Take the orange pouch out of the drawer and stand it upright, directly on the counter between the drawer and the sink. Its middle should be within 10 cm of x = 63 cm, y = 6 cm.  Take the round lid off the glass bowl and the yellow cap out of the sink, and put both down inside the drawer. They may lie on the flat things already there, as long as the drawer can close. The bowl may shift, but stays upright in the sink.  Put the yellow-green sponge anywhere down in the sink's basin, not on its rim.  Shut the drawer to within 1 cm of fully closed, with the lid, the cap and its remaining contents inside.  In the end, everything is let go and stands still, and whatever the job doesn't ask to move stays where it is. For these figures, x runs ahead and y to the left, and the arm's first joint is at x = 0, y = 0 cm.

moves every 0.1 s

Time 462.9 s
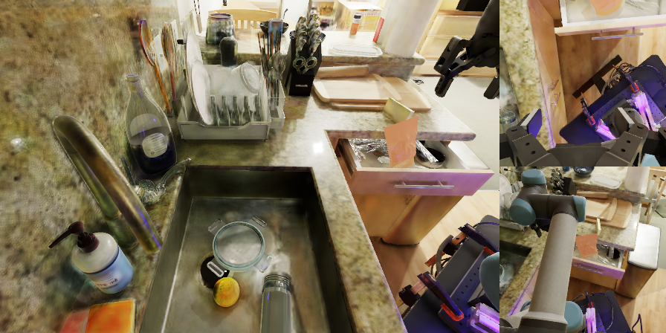C542 R605552364501600495600498492085

R504505509500504500500
R508511517500508500500
R514520532501515500495
R518527540501519500495
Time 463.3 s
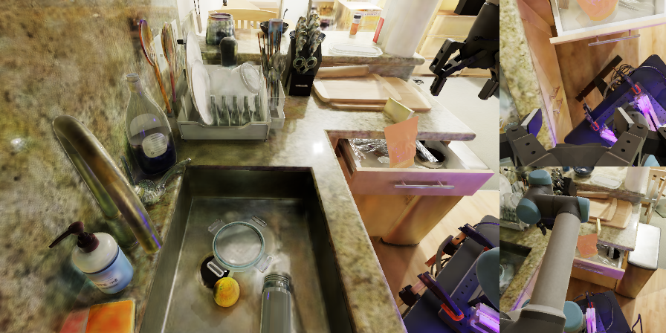C542 R608556372501600496598498480082

R522532549501524500492
R523535551500525500500
R524536552500526500493
R524537552500526499500
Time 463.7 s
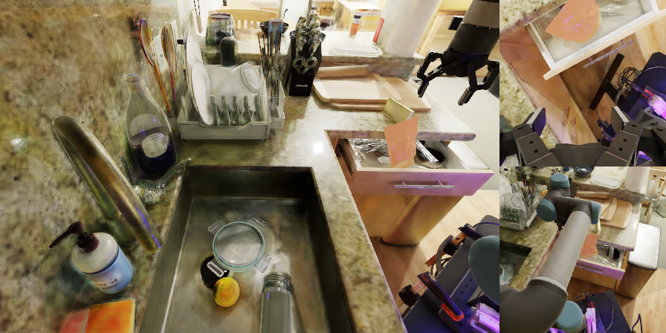C542 R617567391500600498587499450075

R524536552500526499492
R524537551500526500500
R524535552500525500493
R524535552501526500500
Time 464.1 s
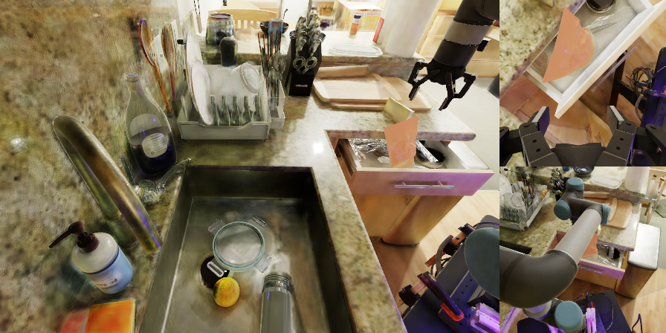C542 R625580411500600499566499425067

R523533550501524500493
R523532547501523500500
R518525538500518500495
R513519529500515500500
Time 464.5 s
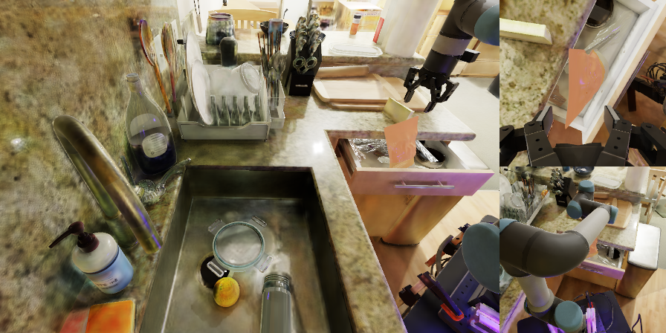C542 R632590427500600500544500410061

R507510514500508500500
R503505506500503500500
hold
hold
R500502499
R500502499
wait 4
R500511498
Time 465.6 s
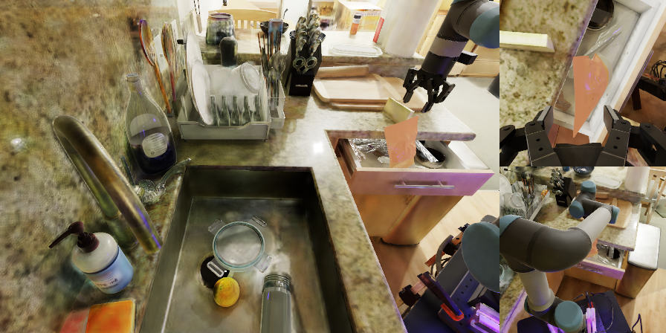C542 R633592430500600501540501408060

R501521498499501500500
R501536497
R501544497500502500500
R501544495
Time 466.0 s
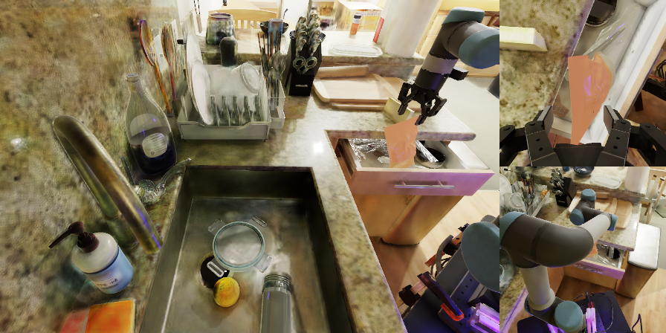C542 R634604429500600500539500408060

R502537494
R503530493
R503527493
R502516496
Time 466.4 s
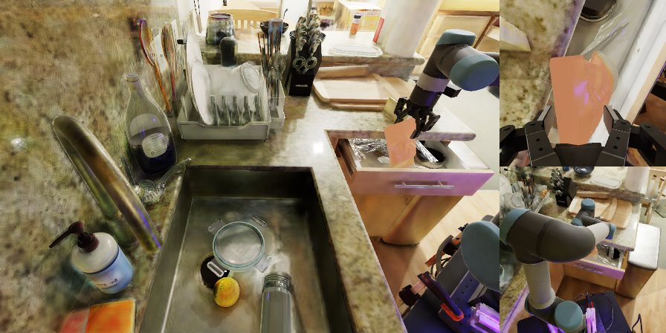C542 R634615427500600500538501408060

R501507498
hold
hold
R500500500500500500460
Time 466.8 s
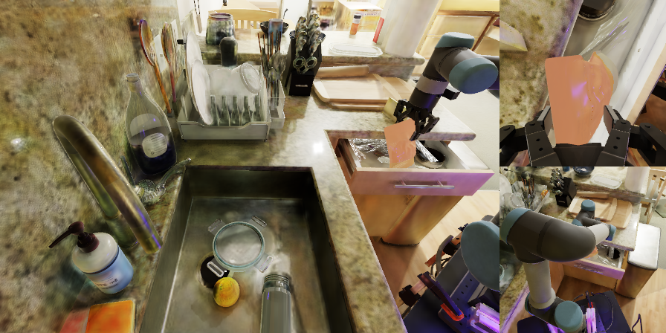C542 R635616426500600500538500408060

R500500500500500500460
R500500500500500500460
R500500500500500500460
R500500500500500500474
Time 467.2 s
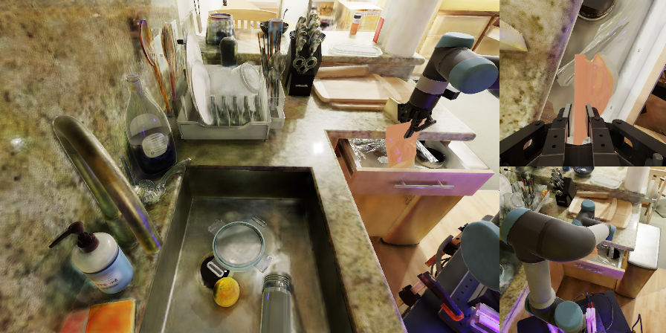C542 R635616426500600500538500408017

R500500500500500500483
hold
hold
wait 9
R504495490
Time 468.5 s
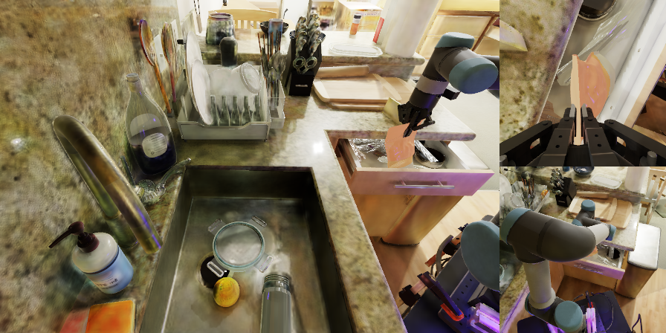C542 R635616426500600500538500408005

R508490481
R513484471
R514481469
R513463479
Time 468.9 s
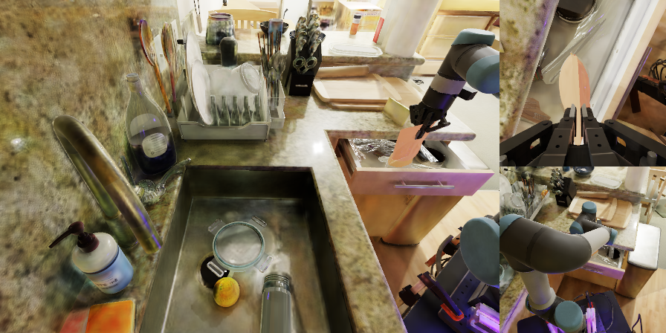C542 R639611417500600500538500408005

R510446491
R506430501
R503427501
R492427502500499500496
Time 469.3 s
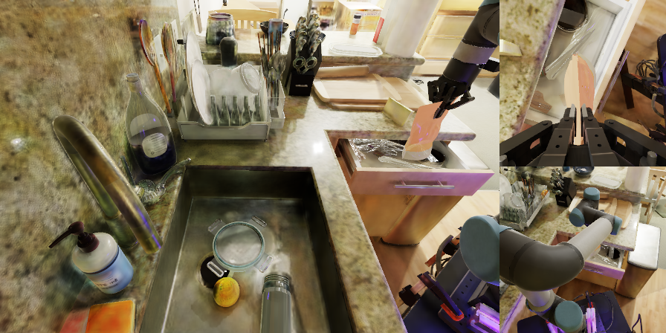C542 R641591415500600500538500408005

R483430501500498500496
R459453502501495500496
R441474502501493500496
R427492502501492500496
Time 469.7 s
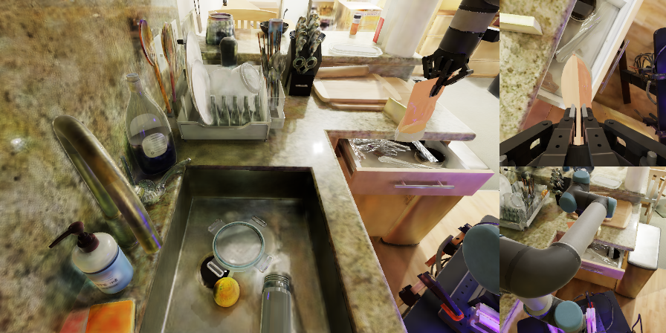C542 R625573416500600499545500411005

R426495503501492500496
R426498503501492500496
R426498503501492500496
R427498503501493500496
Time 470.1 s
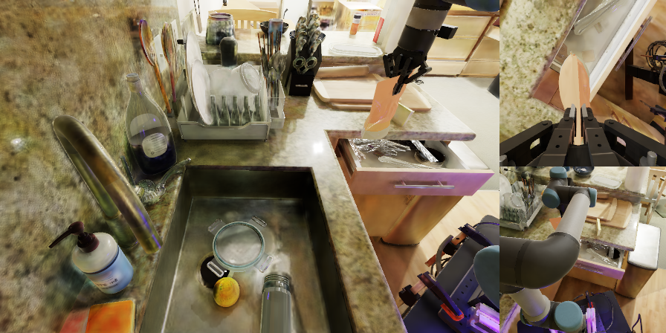C542 R599573416500600500554500416005

R427498503501492500496
R427499503500492500496
R426499503500492500496
R427500502500493500496
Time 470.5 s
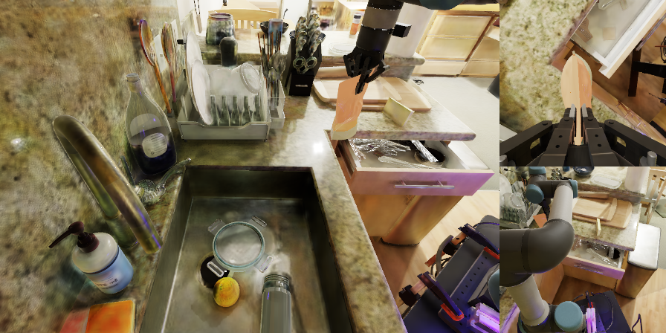C542 R572573417500600499562500422005

R429500502501493500496
R447510501501494500496
R464520501500496500496
R484524501
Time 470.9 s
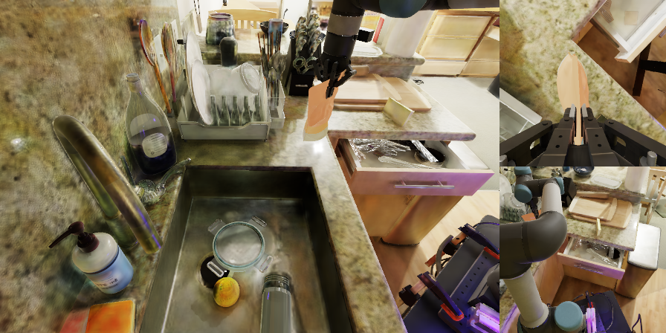C542 R555577417500600500568500426005

R492523501
R492515507
R486510513
R483508517
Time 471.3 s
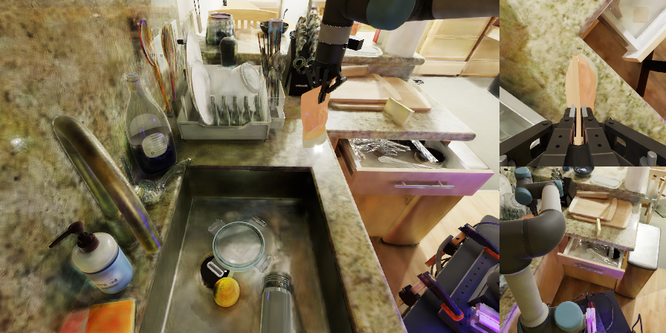C542 R551583421500600500568500427005

R482507518
R482504518
R482502518
R489501510
